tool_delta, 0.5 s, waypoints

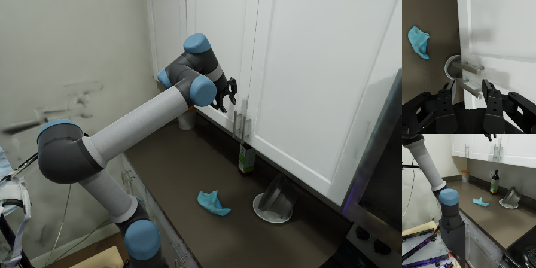R 104 426 890, 42 86 30, 75 -51 43, 40. Camera 1054, 0 53 85, 100 0 0

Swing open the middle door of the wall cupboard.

R503503502500501497501
